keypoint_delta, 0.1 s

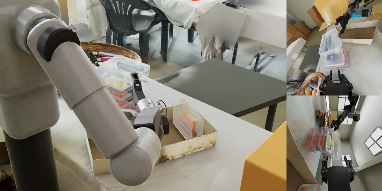R -32 637 1147, -23 0 97, -1 -100 0, 65. L -194 670 1352, 76 63 -17, -55 47 -69, 23. Camera 818, 0 51 86, 100 0 0

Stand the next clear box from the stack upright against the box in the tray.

R500499502500503501500494500 L500500500503498503498502496
